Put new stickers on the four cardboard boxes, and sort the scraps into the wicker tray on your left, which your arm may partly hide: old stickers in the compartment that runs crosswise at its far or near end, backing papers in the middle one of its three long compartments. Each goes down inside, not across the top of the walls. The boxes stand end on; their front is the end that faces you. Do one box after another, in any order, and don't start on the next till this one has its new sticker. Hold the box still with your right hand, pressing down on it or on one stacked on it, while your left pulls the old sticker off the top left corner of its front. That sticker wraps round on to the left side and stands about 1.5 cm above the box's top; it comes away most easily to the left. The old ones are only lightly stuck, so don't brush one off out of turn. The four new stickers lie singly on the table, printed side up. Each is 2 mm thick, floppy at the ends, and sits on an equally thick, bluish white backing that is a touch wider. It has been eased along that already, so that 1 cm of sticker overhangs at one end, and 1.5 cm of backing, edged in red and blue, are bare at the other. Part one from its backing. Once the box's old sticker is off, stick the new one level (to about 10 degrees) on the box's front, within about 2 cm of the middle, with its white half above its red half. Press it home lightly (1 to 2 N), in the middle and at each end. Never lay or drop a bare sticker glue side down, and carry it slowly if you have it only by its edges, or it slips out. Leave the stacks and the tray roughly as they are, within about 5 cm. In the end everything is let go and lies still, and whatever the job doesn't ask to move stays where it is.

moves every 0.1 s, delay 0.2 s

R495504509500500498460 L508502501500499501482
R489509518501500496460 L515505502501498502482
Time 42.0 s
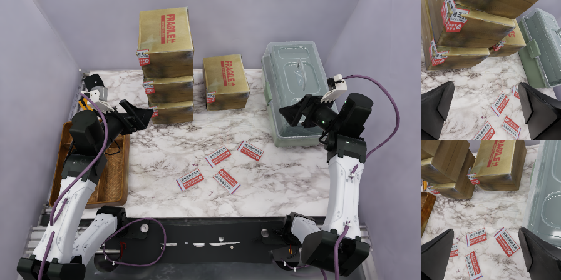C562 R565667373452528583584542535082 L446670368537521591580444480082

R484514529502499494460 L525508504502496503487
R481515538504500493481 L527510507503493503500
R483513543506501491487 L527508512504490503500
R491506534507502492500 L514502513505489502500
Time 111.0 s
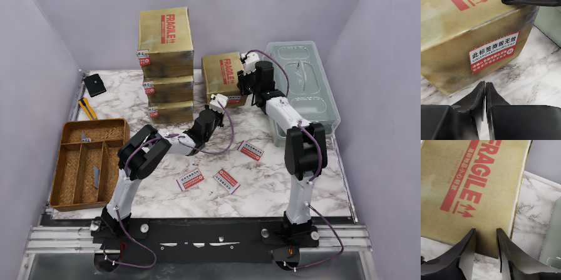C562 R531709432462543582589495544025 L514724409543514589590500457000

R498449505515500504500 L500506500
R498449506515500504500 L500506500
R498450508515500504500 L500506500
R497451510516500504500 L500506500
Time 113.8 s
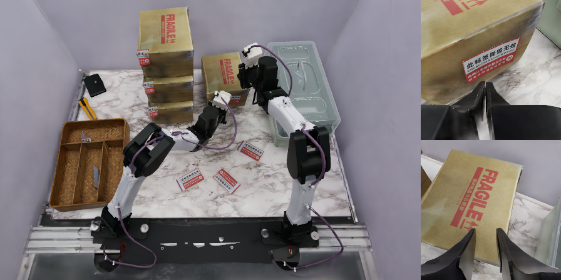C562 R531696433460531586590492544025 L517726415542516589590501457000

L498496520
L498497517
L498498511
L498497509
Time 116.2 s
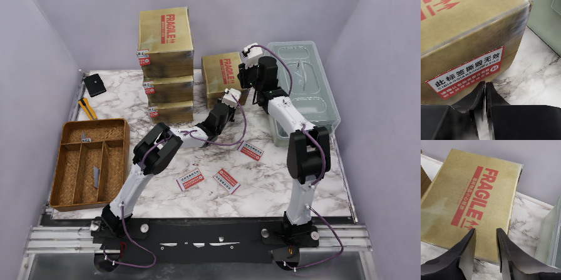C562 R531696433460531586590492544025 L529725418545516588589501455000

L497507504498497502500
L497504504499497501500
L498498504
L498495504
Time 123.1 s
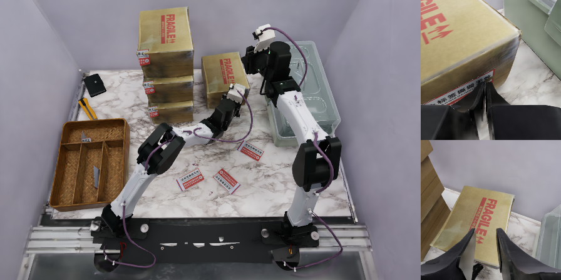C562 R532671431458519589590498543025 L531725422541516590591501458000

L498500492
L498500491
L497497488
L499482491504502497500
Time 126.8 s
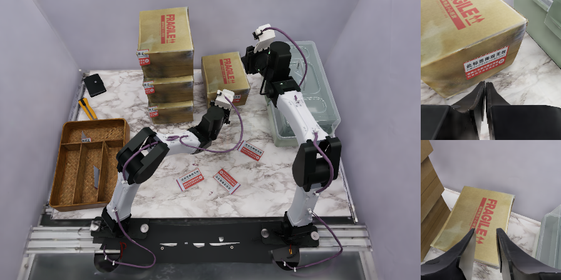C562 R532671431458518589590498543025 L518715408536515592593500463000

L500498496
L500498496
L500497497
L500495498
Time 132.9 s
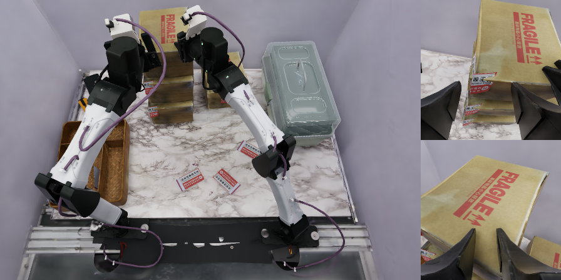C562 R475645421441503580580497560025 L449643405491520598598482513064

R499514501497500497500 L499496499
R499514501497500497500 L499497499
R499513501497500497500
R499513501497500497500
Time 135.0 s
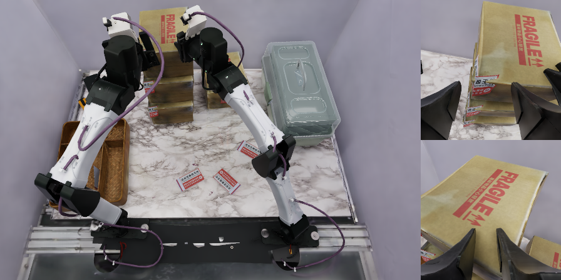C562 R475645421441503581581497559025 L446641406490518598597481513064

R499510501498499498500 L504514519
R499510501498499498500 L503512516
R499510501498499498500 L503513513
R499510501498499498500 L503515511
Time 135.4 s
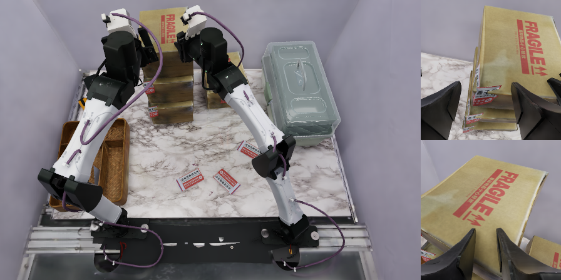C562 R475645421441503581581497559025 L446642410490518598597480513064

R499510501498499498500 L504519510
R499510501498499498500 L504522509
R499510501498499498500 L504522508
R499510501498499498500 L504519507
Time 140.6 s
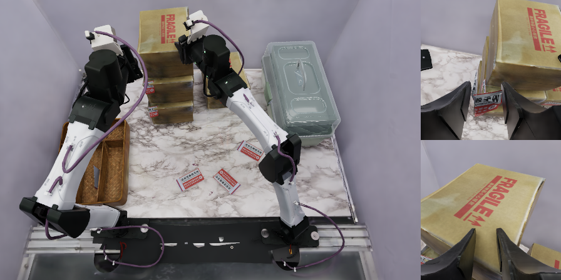C562 R475645420441494581581496559025 L440642395491518598597481513038

R509450488511499509500
R508451488511499509500
R508452488511499509500
R507453488511499509500
R507453490511499509500
R506457491511499509500
R503465494509499508500
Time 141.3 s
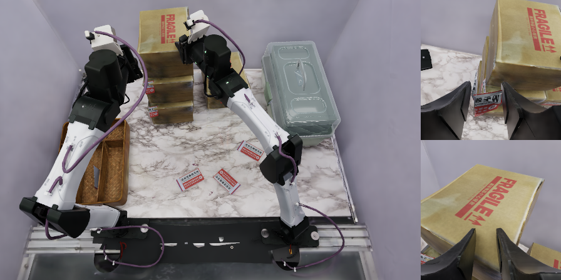C562 R476642419441492580581496559025 L440642395491518598597481513038

R501475497507499506500
R499487500504500504500
R499494502502500502500
R499497502
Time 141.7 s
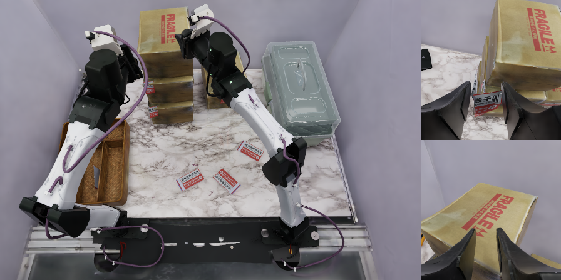C562 R477633417441483579580496559025 L440642395491518598597481513038

R499499503
R498503503
R497507503
R497511504
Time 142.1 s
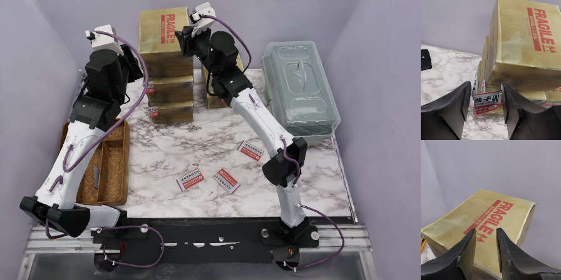C562 R478630416441480578580496559025 L440642395491518598597481513038

R498512505
R498512505
R498512504
R497511503
R498508502
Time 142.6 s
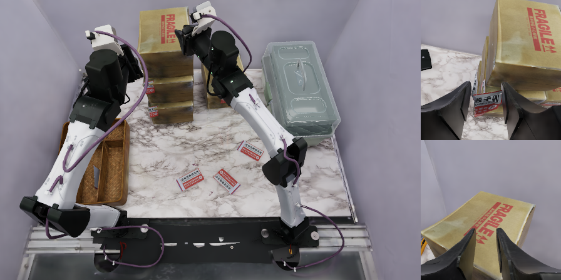C562 R478630417441480578580496559025 L440642395491518598597481513038

R499506502
R500505501
R500504501
R500503500
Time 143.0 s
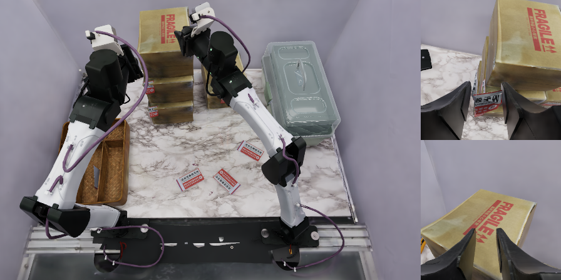C562 R477632417441481579580496559025 L440642395491518598597481513038

R500503500
R500503500
R500503500
R500502500
R500502500
hold
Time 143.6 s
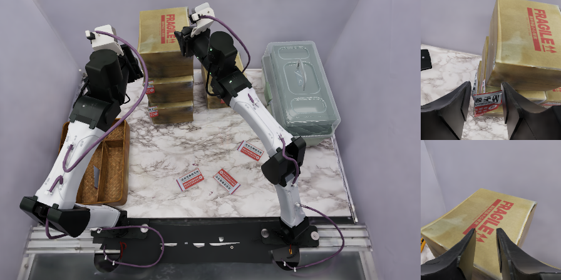C562 R477632417441481579580496559025 L440642395491518598597481513038

hold
hold
hold
hold
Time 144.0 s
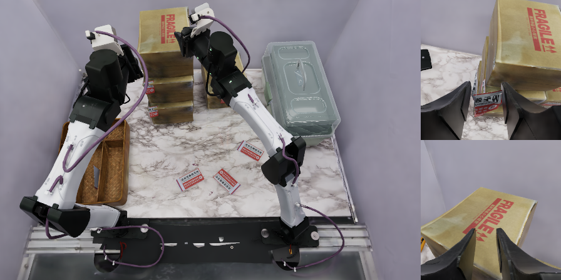C562 R477633417441482579580496559025 L440642395491518598597481513038

hold
R504499494497502501540 L494506499498501501500
R507500489494503502540 L489512498496502501500
R513500480489506503532 L481523496493504502500
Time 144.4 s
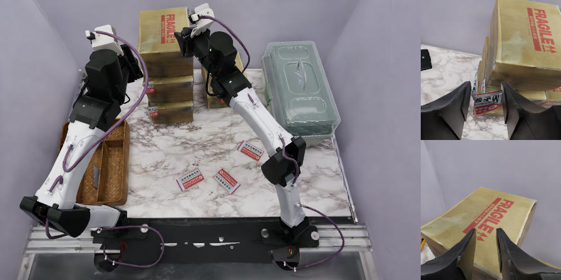C562 R477633417441482579580496559037 L440643395491518598597481513038

R521490471487509505506 L473529493492505503500
R524475465489510507500 L474526490493506503500
R526468462490511509500 L476524488493508504500
R527474464489512509500 L477524488493509504500
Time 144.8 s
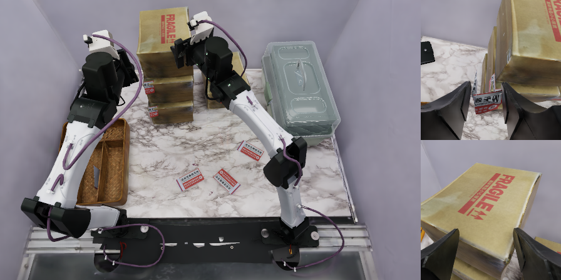C562 R479642414445497583583504555068 L432653395491527596598482514038

R525487470488512507500 L479525490493509505500
R523498473485512506500 L477529490491509505500
R522503473484512505500 L478529490491510505500
R521504474484511505500 L479527490492510505500
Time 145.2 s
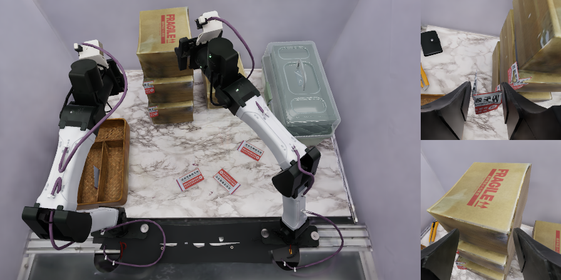C562 R484637406453502588587515546068 L424661394495534594598485510038

R522502471484512505500 L479529489491510505500
R523500469485512506500 L479530488491511505500
R523497471487512506500 L481527489492510504500
R523495470487512507500 L479531490491510504500
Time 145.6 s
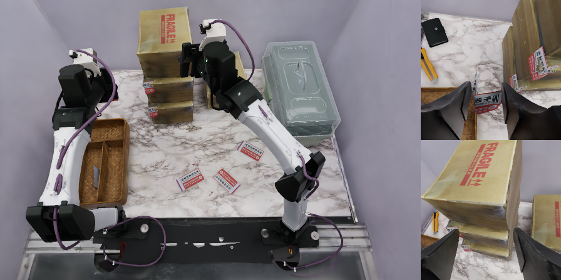C562 R487644400461519590591523534068 L415670392499542591599488506038

R523495470487513508500 L479534491490511505500
R522494472488512507500 L480534492490510504500
R521495471488512507500 L478538492489510504500
R522495471487513508500 L478539491489511504500
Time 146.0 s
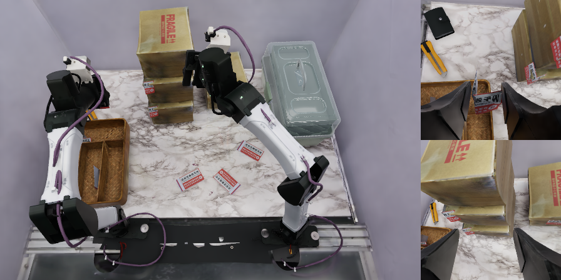C562 R490650393469533589593530521068 L406678390502548587600491502038

R521495472488513507500 L480535491490510504500
R521497472488513507500 L479536491489511504500
R519503472487513507500 L479537491489511504500
R518506475488512505500 L480535491490510503500
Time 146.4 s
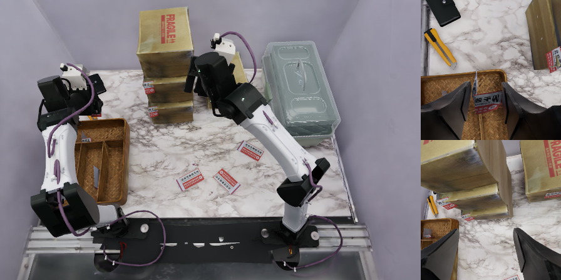C562 R494653386476544586593536508068 L398689389505557582600494498038

R517509474487513505500 L478535490490510503500
R517509474487513506500 L479535490490511503500
R515508477488513505500 L481532491491510502500
R514516476486513505500 L484528492492510502500
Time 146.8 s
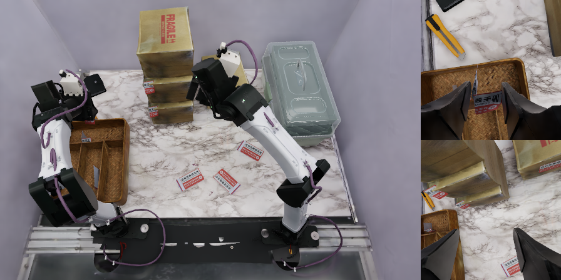C562 R496659380482557580592539493068 L390699387507564576600497493038

R514522474484514505500 L488520493493509502500
R511517479487511504500 L494509495496508501500
R509525477485511504500 L498501496498506501500
R507529475483511504500 L501495498500505500500
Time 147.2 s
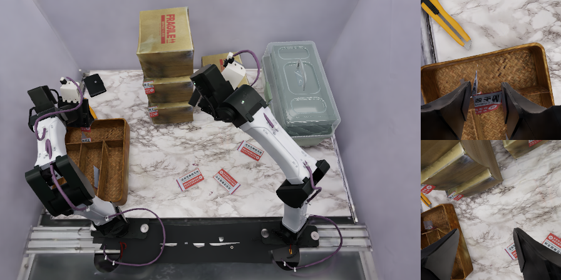C562 R499666374488568573588540477068 L384709385510571569599497488038

R506526477486509504500 L502492499501504500500
R505527475485510504500 L502492499501504499500
R504529475484510505500 L502492499501503499500
R504521477486509505500 L501493500
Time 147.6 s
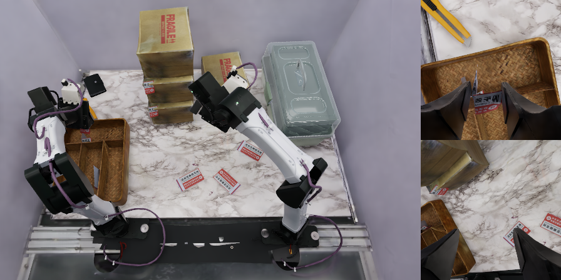C562 R500677369494578562585537462068 L384709385511572569599498486038

R504524476486509506500 L501496499
R504525476485510506500 L501499499
R504524478486509505500
R501524481487510506500
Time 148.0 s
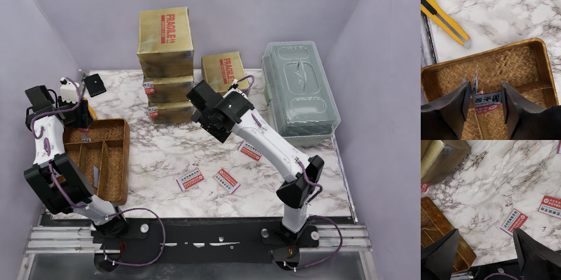C562 R501688363497587549580532449068 L385708385513571569599497484038

R499527481486510507500
R499527482487510506500
R497528483487510507500
R495527485488510508500
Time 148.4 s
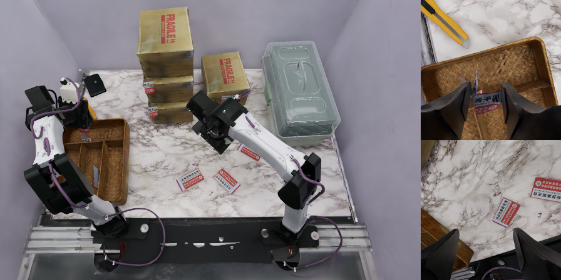C562 R501700357499594534575524438068 L385708385514571569599497484038

R495529486488510507500
R495530487487510507500
R494531490487511507500
R494535490486511507500
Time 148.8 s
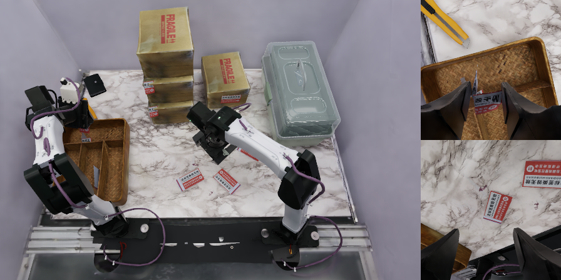C562 R500712351498598522568517429068 L385708385514571569599497484038

R493539490486511506500
R492539491486510505500
R492536493488508504500
R494529495490507503500
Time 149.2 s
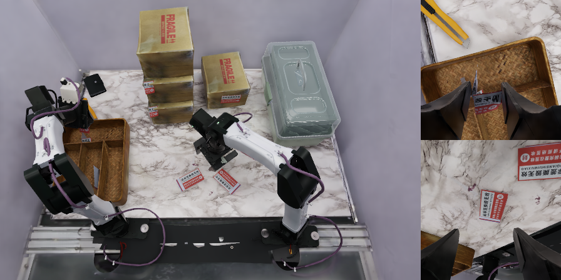C562 R499723347494599509560511421068 L385708385514571569599497484038

R496523496491506502500
R498514498494505501500
R500513498494504501500
R502512497495504500500
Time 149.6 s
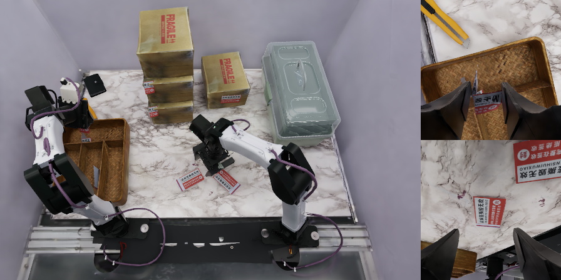C562 R496730346491600502556506417068 L385708385514571569599497484038

R503513496494503500500
R503514496494503499500
R503514496494503499500
R503514496494503499500
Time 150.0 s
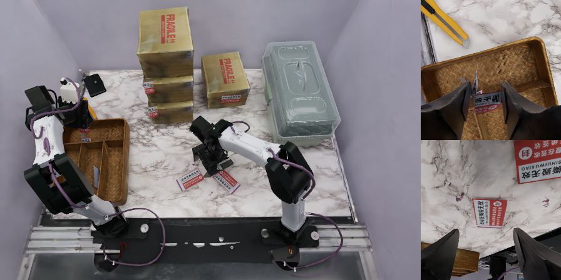C562 R496733345489599499554505416068 L385708385514571569599497484038

R504513496495503499500
R504510497495503498500
R505507498496502498500
R505505499497502498500
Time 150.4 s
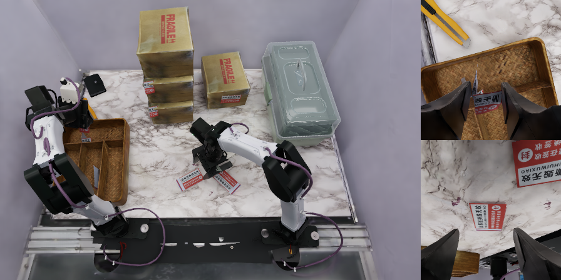C562 R495736344489599497553503415069 L385708385513571569599497484038

R505504499497502498500
R505503499497502498500
R505503499497502498500
R505503499498501498500
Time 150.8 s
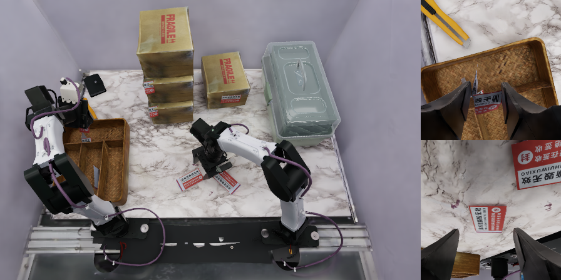C562 R495736345489599496552503415069 L385708385513571569599497484038

R503502499
R502500498
R502500498
R502500498
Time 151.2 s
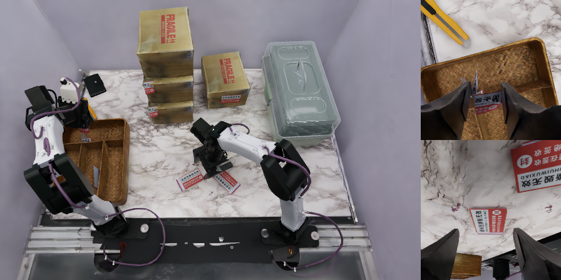C562 R496737345489599496551502414069 L385708385513571569599497484038

hold
hold
hold
hold
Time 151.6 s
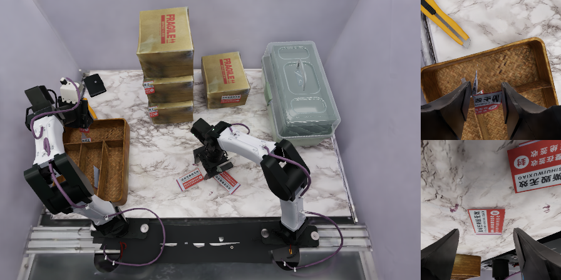C562 R496737344490599495551501414069 L385708385513571569599497484038

hold
R499504500 L500506500
R499509501499500501500 L499511501
R499516502499500502500 L499522501
R500520502 L500531499
R499518503499500503500 L502534496
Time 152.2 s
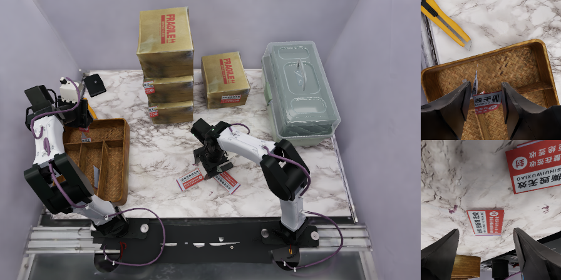C562 R496738344490599494551500414069 L384708386513570571599499484038

R497513503500500503500 L501530497
R496508504501499503500 L500523499
R496506503502499503500 L500519499
R497506502 L501519498
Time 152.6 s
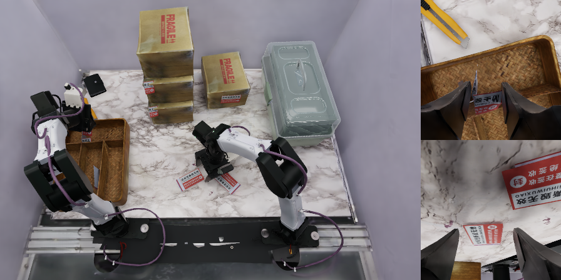C562 R497743344490599492550498413069 L384716386513571570599498484038

R498506502 L501518497
R498505502 L501518497
R498505502 L501518497499500500517
R499507501 L502518496498500500517
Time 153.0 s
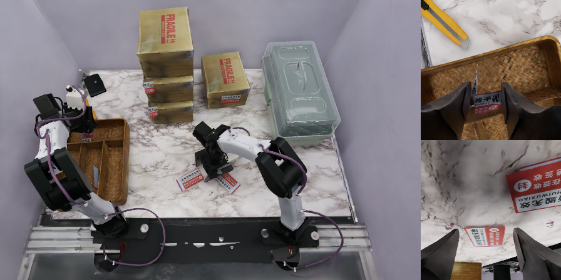C562 R497744345489599493550499413069 L384719386513570570599498483038

R499507501 L502516495498500500514
R499505501 L502513495
R498504502 L503511495
R498502502 L503511495
